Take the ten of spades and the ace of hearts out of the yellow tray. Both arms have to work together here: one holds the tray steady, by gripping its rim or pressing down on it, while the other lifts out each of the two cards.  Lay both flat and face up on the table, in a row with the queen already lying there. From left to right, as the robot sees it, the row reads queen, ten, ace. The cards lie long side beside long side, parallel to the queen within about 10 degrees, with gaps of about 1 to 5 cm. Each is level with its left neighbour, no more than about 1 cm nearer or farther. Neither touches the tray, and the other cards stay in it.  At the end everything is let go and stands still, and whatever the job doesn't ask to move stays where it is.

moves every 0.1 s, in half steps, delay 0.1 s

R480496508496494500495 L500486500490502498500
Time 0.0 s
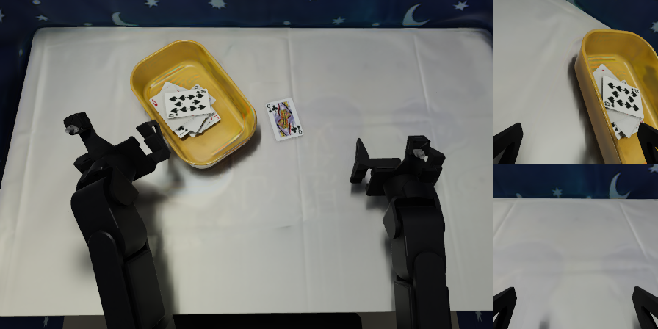C571 R560670317498537593600500502099e573667197 L446666316500559581587461529099e456668208

R459492517492490502495 L504470503482502496500
R441478529492484502492 L508454525483502498500
R429472537490482503492 L520454539483506498500e453486588
R442474532495486503492 L523470535486506498500e443484573
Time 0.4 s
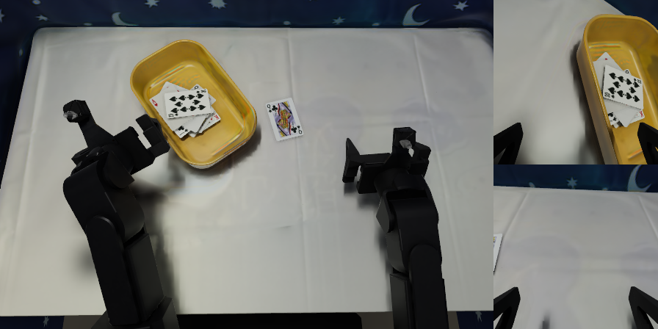C571 R553670319491545589599500510090e573667201 L448663317504571570586462534099e455667215

R441476531495486503492 L515488533481508507500
R435486527488484502492 L523498531474508502500
R435484532490486503492 L527494535479508499500
R434480534493486504492 L522492538481506503500e407458578
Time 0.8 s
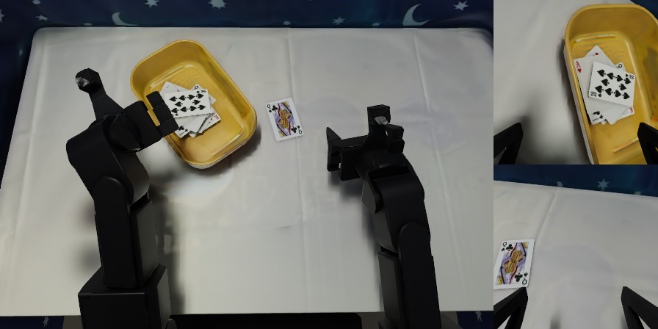C571 R541667323481551584598501521078e571667211 L452661322506582557588468535099e445663230

R432488529488484502492 L527502534475508504500e283390620
R438488528489486501492 L500500534479516520500e295368622
R433482532490484503492 L493492538481512524500
R430488530487482500492 L524500533475512513500
